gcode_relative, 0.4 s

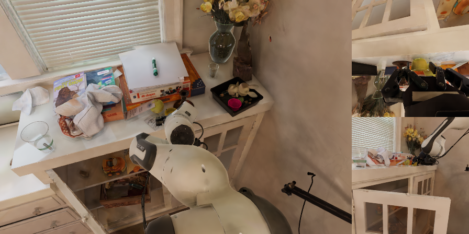R 708 -321 22, 70 -32 -64, 41 91 0, 68. Camera 168 -11 754, 55 -34 -76, -53 -85 -1

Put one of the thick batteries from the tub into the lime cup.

G91 G1 X-19.8 Y8.7 Z30.6 A-0.6 B0.4 C0.4 S68.2
